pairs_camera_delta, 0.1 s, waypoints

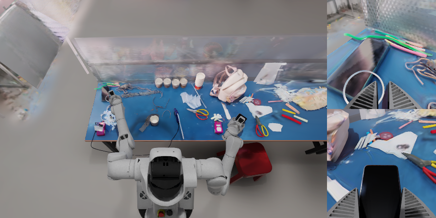R 603 102 1363, 53 -19 83, 73 59 -33, 75. L -465 -113 1559, -39 -26 88, 85 -46 24, 18. Camera 1328, -1 -48 -88

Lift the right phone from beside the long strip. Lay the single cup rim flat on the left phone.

R: position x=-1 y=+0 z=+1 rotation rx=+0.0 ry=+0.6 rz=+0.6 grip=-7 | L: position x=-1 y=+0 z=+1 rotation rx=+0.1 ry=+0.4 rz=+0.8 grip=+2
